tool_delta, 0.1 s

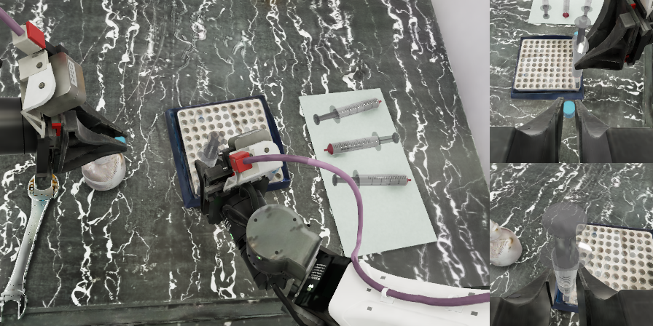R 30 558 250, -44 14 89, 90 4 43, 21. L -82 473 235, 92 28 26, 26 1 -96, 14. Camera 703, 13 90 41, 99 -14 0

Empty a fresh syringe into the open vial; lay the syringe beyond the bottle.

R530496499501510506479 L500500500500500500486
